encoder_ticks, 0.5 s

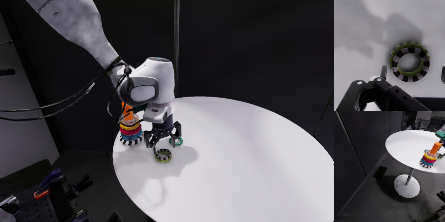R joints 8 22 -18 -129 11 150 91, 532 -107 42, 0 -2 -100, 95 -31 0, 79. Camera 190 -492 494, 60 64 -48, 72 -69 -2
2140,2301,1840,584,2172,3756,3080,79

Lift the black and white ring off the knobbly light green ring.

2115,2329,1862,591,2205,3769,3048,79
